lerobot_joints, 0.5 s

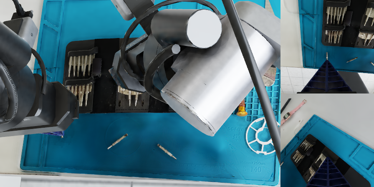R joints -44 -20 46 -86 -44 53 -74, 421 101 23, 34 62 -70, 65 -70 -30, 0. L joints -50 58 -53 -112 67 87 22, 307 197 37, 0 0 -100, 12 -99 0, 1. Camera 147 -196 869, 23 32 -92, 8 -95 -30
{"right_j1.pos": -44.1, "right_j2.pos": -19.6, "right_j3.pos": 45.5, "right_j4.pos": -86.4, "right_j5.pos": -43.8, "right_j6.pos": 52.6, "right_j7.pos": -74.0, "right_grip.pos": 0, "left_j1.pos": -49.6, "left_j2.pos": 58.5, "left_j3.pos": -53.3, "left_j4.pos": -112.3, "left_j5.pos": 66.9, "left_j6.pos": 87.4, "left_j7.pos": 21.6, "left_grip.pos": 1}

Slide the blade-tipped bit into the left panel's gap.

{"right_j1.pos": -44.1, "right_j2.pos": -19.6, "right_j3.pos": 45.5, "right_j4.pos": -86.4, "right_j5.pos": -43.8, "right_j6.pos": 52.6, "right_j7.pos": -74.0, "right_grip.pos": 0, "left_j1.pos": -52.1, "left_j2.pos": 57.4, "left_j3.pos": -54.0, "left_j4.pos": -106.3, "left_j5.pos": 68.1, "left_j6.pos": 86.6, "left_j7.pos": 32.3, "left_grip.pos": 0}
